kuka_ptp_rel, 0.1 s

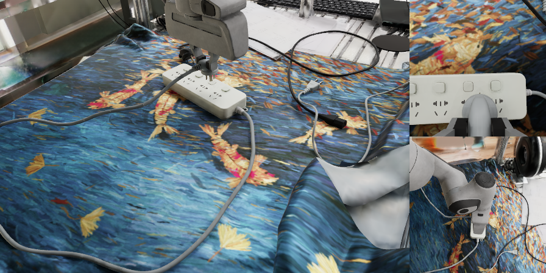R joints 2 35 0 -114 -5 148 68, 604 20 95, 0 -5 -100, -28 -96 5, 20. Camera 87 -327 427, 63 44 -65, 54 -84 -5

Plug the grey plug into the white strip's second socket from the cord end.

PTP_REL {A1 -0.17, A2 -0.04, A3 0.26, A4 -0.21, A5 0.18, A6 0.11, A7 -0.54}
GRIP(0.0)
